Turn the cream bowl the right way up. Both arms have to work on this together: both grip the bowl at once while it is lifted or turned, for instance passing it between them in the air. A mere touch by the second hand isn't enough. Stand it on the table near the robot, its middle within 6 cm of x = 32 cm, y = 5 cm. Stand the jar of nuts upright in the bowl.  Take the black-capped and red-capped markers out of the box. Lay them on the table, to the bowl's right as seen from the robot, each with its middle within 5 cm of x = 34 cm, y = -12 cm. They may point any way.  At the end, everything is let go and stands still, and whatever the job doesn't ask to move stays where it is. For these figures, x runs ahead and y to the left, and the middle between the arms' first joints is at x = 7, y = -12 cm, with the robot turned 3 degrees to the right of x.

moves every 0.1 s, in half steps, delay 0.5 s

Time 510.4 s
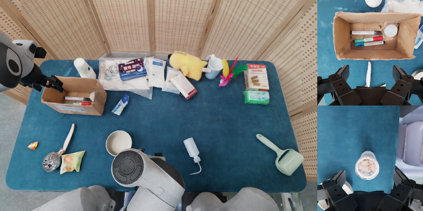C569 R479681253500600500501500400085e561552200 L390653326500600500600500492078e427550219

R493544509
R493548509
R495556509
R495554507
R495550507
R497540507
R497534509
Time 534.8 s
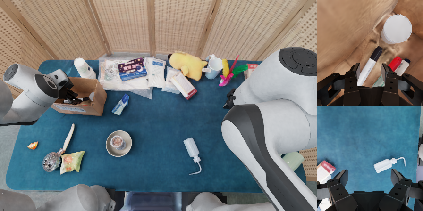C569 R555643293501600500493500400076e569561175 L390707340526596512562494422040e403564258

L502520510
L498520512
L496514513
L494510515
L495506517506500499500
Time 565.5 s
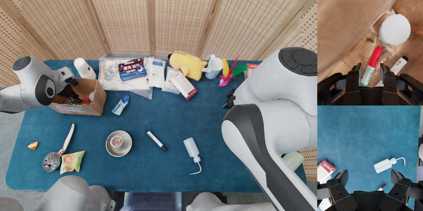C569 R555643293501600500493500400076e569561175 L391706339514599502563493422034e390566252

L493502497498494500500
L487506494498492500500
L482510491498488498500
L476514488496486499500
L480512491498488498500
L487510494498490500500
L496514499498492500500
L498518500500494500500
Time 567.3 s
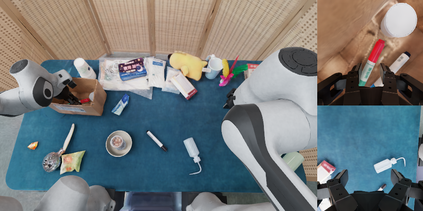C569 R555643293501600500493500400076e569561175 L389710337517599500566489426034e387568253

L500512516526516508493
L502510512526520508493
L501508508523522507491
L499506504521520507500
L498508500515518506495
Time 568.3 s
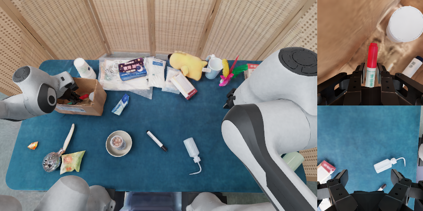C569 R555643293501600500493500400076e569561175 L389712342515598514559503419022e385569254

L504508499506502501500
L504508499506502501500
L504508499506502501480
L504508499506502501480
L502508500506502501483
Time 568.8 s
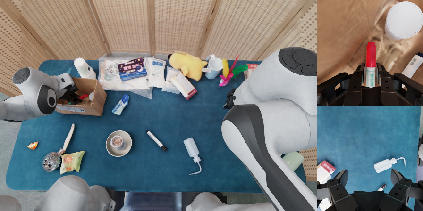C569 R555643293501600500493500400076e569561175 L388712342515598515554505416020e384570254

L502508500506502501483
L502508500504500501483
L502508500
L500508500
L500508500
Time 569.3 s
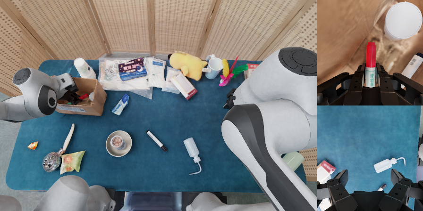C569 R555643293501600500493500400076e569561175 L389712342514598516553506416017e385570253

L500508500
L500508500
L500508500
L500508500
L500508500
L500508500
L500508500
L500508500
L500508500
L500508500
L500508500
L500508500
L500508500
L500508500
L502498498
L502490498
L502480498
L502472498
L501464496
L499460492
L498466490
L498474486
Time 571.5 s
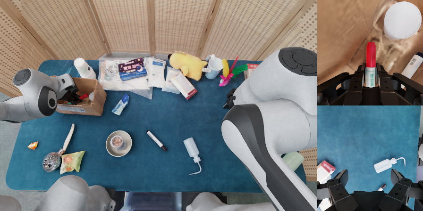C569 R555643293501600500493500400076e569561175 L389712342514598517553507415017e384570253

L499478482494496501490
L501478480492492501490
L501474480490488500490
L499472480488486500490
L499470480488484500490
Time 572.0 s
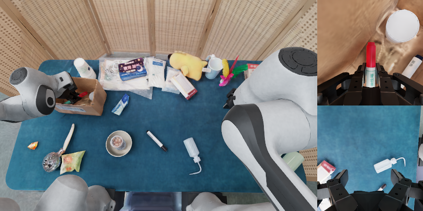C569 R555643293501600500493500400076e569561175 L389708344515597520553509416017e384569251

L499470482486482500490
L500474484488486502490
L500478486490490502490
L500462490494492503490
L500444490494492503490
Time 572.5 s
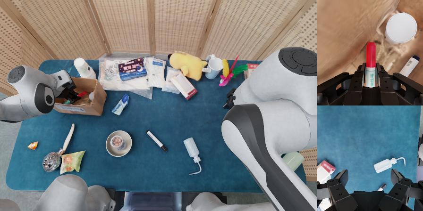C569 R555643293501600500493500400076e569561175 L389706343516597518556506418017e386567250

L500428490494494503490
L498420484494496503490
L495418483495498505490
L495420481495500505490
L497422478495500505490
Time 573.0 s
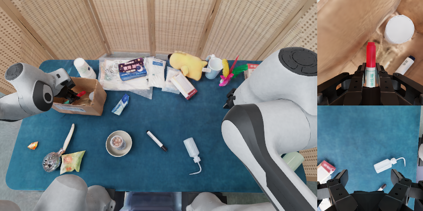C569 R555643293501600500493500400076e569561175 L389704342516597516560504420017e388565248

L499424478495500505490
L499424478493500505490
L499426478493500505490
L497406480495500505490
L498386484495502507490
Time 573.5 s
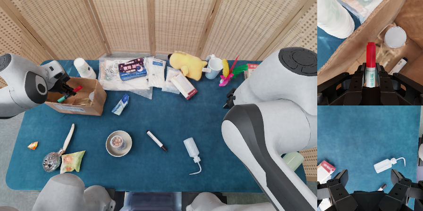C569 R555643293501600500493500400076e569561175 L389691343516597517562503422017e396560243

L517372479495510507490
L540366474495520509490
L569402465495530509490
L587436460497536509490
L589468460497536509490
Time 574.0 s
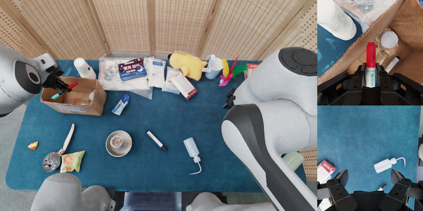C569 R555643293501600500493500400076e569561175 L389679342517597516563502422017e410554239

L590490456499536504490
L590500452498538502490
L584500455498534502490
L586500454498536502490
L590498456500538502490
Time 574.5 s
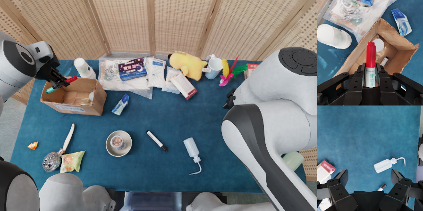C569 R555643293501600500493500400076e569561175 L398662340518598512550502413017e433552234

L586496456500536502490
L588496452500536502490
L589498448500536502490
L587498448500536500490
L586498442500536500490
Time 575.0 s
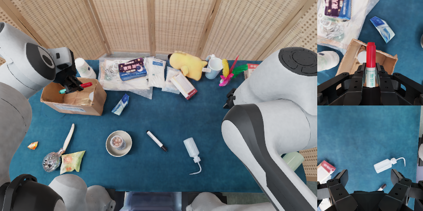C569 R555643293501600500493500400076e569561175 L414663335519598507528501404017e443553229

L586500438500536500490
L585500436500536500490
L561498448500524502490
L560498444500524502490
L561498438500526502490
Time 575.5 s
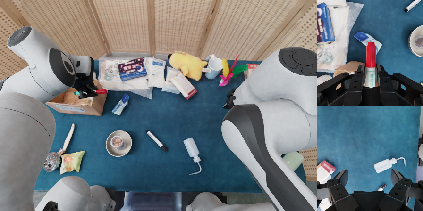C569 R555643293501600500493500400076e569561175 L430664329520598502505501400017e449554223

L570500430500530500490
L558500441502522500490
L557500435502522500490
L558500428502522500490
L563502422502526500490
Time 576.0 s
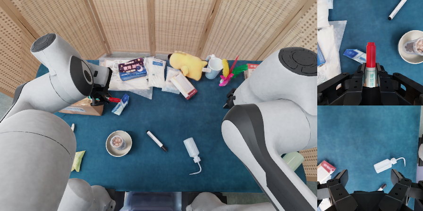C569 R555643293501600500493500400076e569561175 L444666321520598497485500401017e453555215

L550500434502520500490
L552500431502522502490
L554500427502522500490
L561502420502524500490
L548502432502520500490
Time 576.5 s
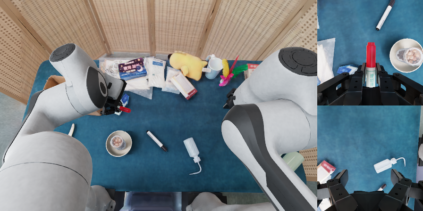C569 R555643293501600500493500400076e569561175 L456667311520598493469499405017e455557207

L548502430502520500490
L552502427502522500490
L559504420502524498490
L548504434502520498490
L550506432502520500490
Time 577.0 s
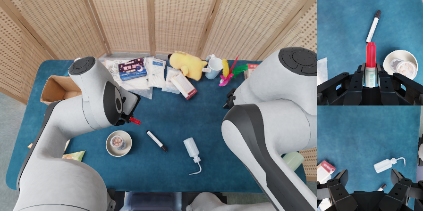C569 R555643293501600500493500400076e569561175 L467669300518598490456499410017e456560197

L552510429502522500490
L559514422502524500490
L547510434502520500490
L538530444502516500490
L529552453504514499490
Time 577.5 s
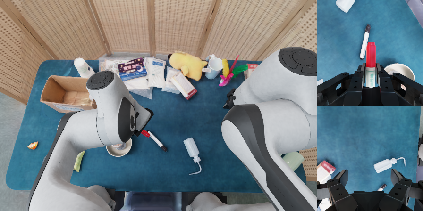C569 R555643293501600500493500400076e569561175 L477671290518598487444499417017e454562188

L526568458504512499490e506504497
L518586471504508499490e510492527
L511594482
L505596493
L502598500
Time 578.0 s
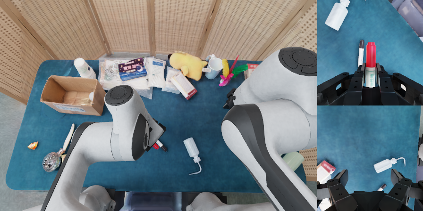C569 R555643293501600500493500400076e569561175 L486674279516597484434499425017e452563183

L504596501
L506588501497500494490
L510570498495500495490
L514556498497500492490
L518542501497498492490
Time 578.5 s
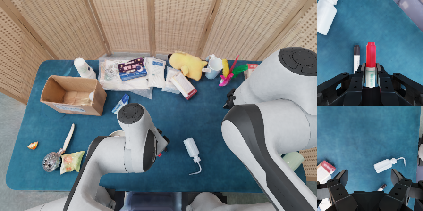C569 R555643293501600500493500400076e569561175 L489688274514598486430500428017e453563186

L519534503499498492490
L517528503499498494490
L513522504
L509516505
L507516507
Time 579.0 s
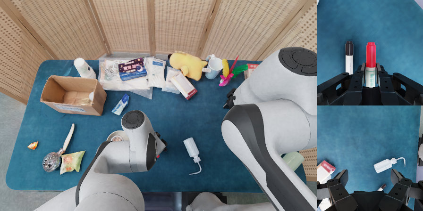C569 R555643293501600500493500400076e569561175 L487704274512598486430498429017e456557207

L505518507
L502520510
L500520510
L498516510
L498512510
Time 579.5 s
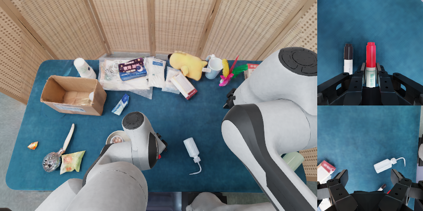C569 R555643293501600500493500400076e569561175 L489709273515597483430499428017e457557216

L500508510
L500506510
L501506508
L499506508
L499506506
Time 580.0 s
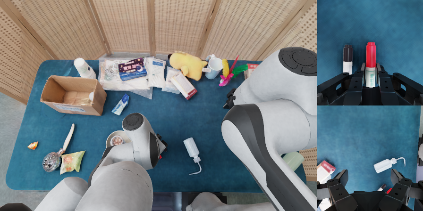C569 R555643293501600500493500400076e569561175 L489711273516597484430500428017e460558217

L499504504
hold
hold
hold
hold
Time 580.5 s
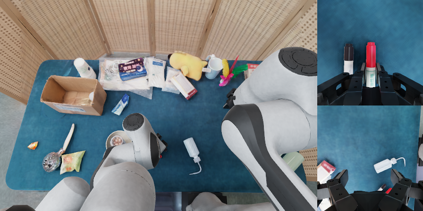C569 R555643293501600500493500400076e569561175 L489712274516598485430500428017e461559217

hold
L502500498500500498514
L502500498500500498514
L502500498500500498514
L502500498498500500506
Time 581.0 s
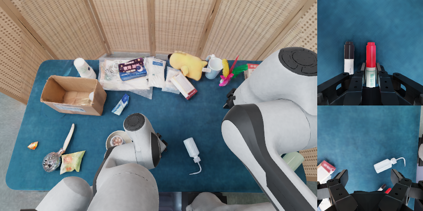C569 R555643293501600500493500400076e569561175 L489712275515598486430500428017e463560215

hold
hold
hold
hold
hold
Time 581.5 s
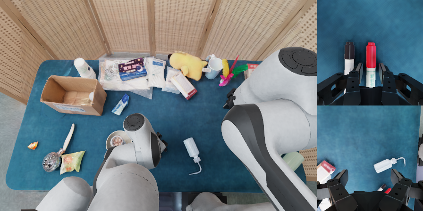C569 R555643293501600500493500400076e569561175 L489712275516598486430500428031e463560215

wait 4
L498470498
L498440498
L501400496
L505376479497498494500e426490360
L498360474498498498505e447520314
L491340483503498504505e463546285
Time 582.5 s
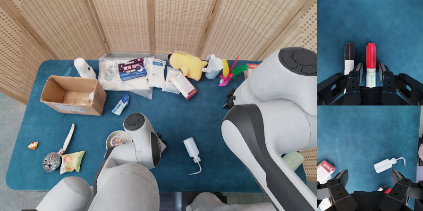C569 R555643293501600500493500400076e569561175 L489712275515598485430500429031e462560215

L482330513516500514525
L473334533527500520522
L463348548533500527540
L458358557531498530536
L467406537521498521527
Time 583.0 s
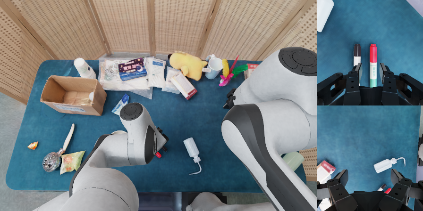C569 R555643293501600500493500400076e569561175 L490696276517597482430499429034e453557204

L479448519512496510518
L486486504503496504510
L488504498
L489508496
L491508495
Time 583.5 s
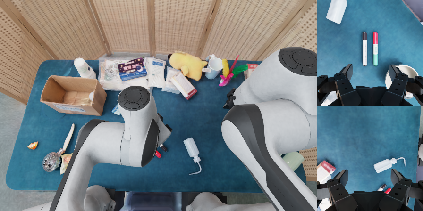C569 R555643293501600500493500400076e569561175 L486666285503600497429500430071e453567177

L493508495
L495506497
L499506496
L502504498
hold
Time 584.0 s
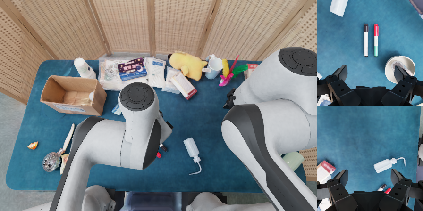C569 R555643293501600500493500400076e569561175 L484661287499600501429500430084e454570173

hold
hold
hold
hold
hold
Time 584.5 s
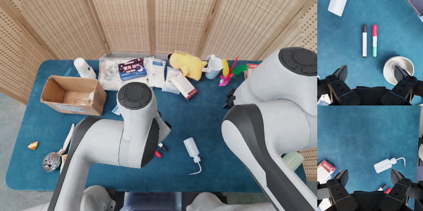C569 R555643293501600500493500400076e569561175 L483662286500600500430500429084e454570174

hold
hold
hold
hold
hold
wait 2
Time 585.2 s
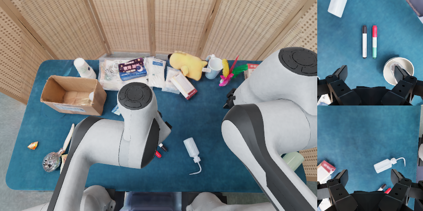C569 R555643293501600500493500400076e569561175 L484662286500600499430499429084e453570174

hold
hold
hold
hold
hold
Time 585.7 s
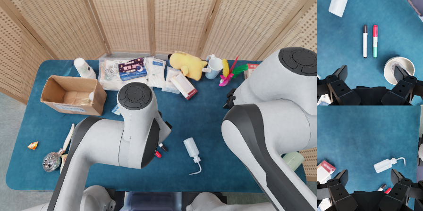C569 R555643293501600500493500400076e569561175 L484662286500600500430500429084e453570174

done
